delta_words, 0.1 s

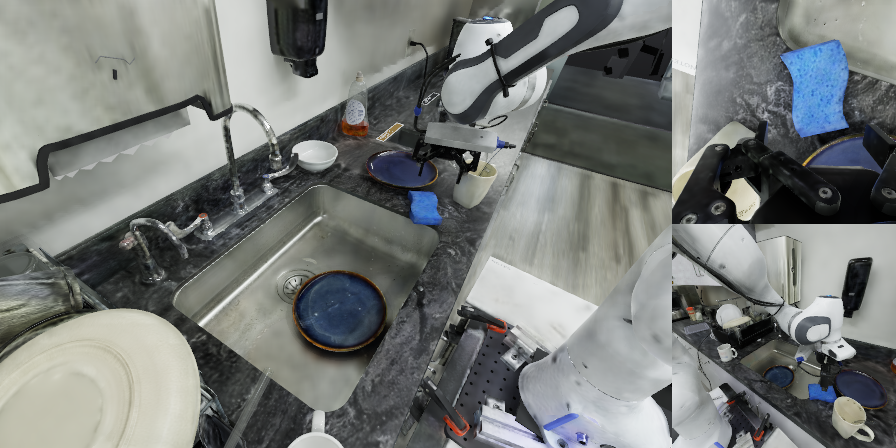R 280 429 691, 3 100 9, -95 0 30, 88. Camera 533, 3 65 76, 100 -5 0

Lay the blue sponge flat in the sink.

R left 11 down 10 away 2 tipnear 3 ccw 2 tipleft 1 close 1
